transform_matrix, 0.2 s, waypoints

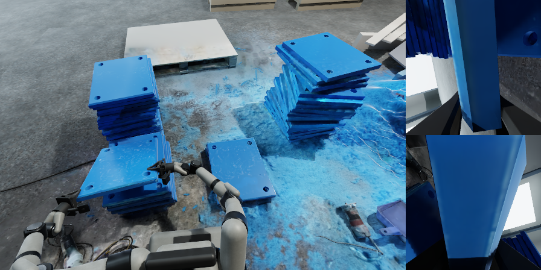R 451 197 401, -8 100 -1, 39 4 92, 32. L 350 529 424, 86 -14 -50, -50 3 -87, 33. Camera -53 -66 1318, 62 -4 -78, -9 -100 -2
right matrix: -0.919 0.387 -0.079 0.451 -0.068 0.042 0.997 0.197 0.389 0.921 -0.012 0.401; gripper: 0.032
left matrix: -0.138 -0.498 0.856 0.350 -0.989 0.027 -0.144 0.529 0.049 -0.867 -0.497 0.424; gripper: 0.033

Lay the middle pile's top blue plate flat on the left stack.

right matrix: -0.918 0.388 -0.081 0.451 -0.069 0.046 0.997 0.196 0.390 0.920 -0.016 0.399; gripper: 0.062
left gripper: 0.000
